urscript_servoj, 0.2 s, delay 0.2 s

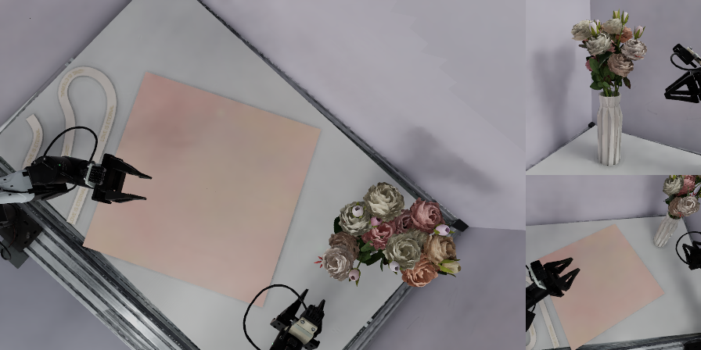R joints 12 69 52 -7 5 2, 391 -325 277, 91 11 -40, -13 99 -1, 40. L joints -30 86 46 54 32 -11, 337 105 334, 46 -87 19, -89 -46 2, 40. Camera 460 -122 1350, 6 5 -100, 66 -75 0
servoj([0.2141, 1.1971, 0.9154, -0.1286, 0.0910, 0.0263]) # right
rq_move(149) # right
servoj([-0.5232, 1.5026, 0.8053, 0.9411, 0.5595, -0.1833]) # left
rq_move(148) # left

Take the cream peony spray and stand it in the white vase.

servoj([0.2134, 1.1783, 0.9143, -0.1256, 0.1192, 0.0487]) # right
rq_move(148) # right
rq_move(147) # left
